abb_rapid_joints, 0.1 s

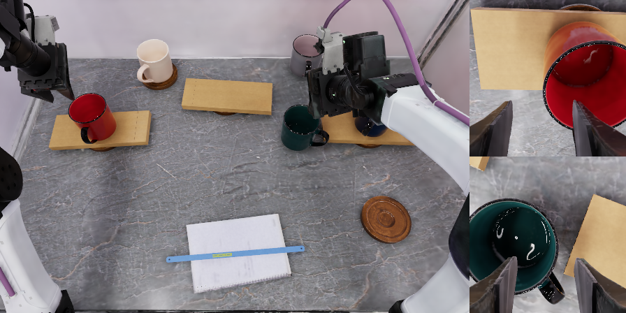R joints 12 103 79 -21 -4 -4, 464 -196 136, 66 22 -72, 31 -95 0, 41. L joints 11 127 127 -68 3 5, 477 392 158, 39 3 -92, 10 -100 0, 40. Camera 1 -5 718, 49 0 -87, 0 -100 -1
T_ROB_R: MoveAbsJ [11.6,103.3,79.3,-21.3,-4.1,-4.3], vmax, fine, tool0;
T_ROB_R: g_MoveTo 41.5;
T_ROB_L: MoveAbsJ [11.1,126.9,127.1,-68.4,3.3,4.6], vmax, fine, tool0;
T_ROB_L: g_MoveTo 40.3;

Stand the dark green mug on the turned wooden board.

T_ROB_R: MoveAbsJ [11.2,105.6,77.8,-16.6,-3.9,-4.4], vmax, fine, tool0;
T_ROB_L: MoveAbsJ [11.1,126.6,126.7,-68.0,3.3,4.6], vmax, fine, tool0;
T_ROB_L: g_MoveTo 40.8;
